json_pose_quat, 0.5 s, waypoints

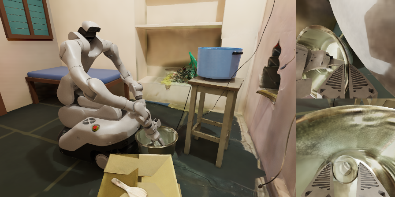R 527 -14 162, 22 41 -89, 94 -34 7, 84. L 417 8 256, 36 -28 -89, -68 58 -46, 10. Camera 790 -981 899, -32 88 -34, 94 34 0
{"right": {"position": [0.527, -0.014, 0.162], "rotation": [0.106, -0.791, -0.564, -0.212], "gripper": 0.084}, "left": {"position": [0.417, 0.008, 0.256], "rotation": [0.105, -0.410, 0.881, -0.210], "gripper": 0.010}}

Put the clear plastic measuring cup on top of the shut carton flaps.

{"right": {"position": [0.516, -0.006, 0.350], "rotation": [0.106, -0.791, -0.564, -0.213], "gripper": 0.080}, "left": {"rotation": [0.105, -0.410, 0.881, -0.211], "gripper": 0.000}}
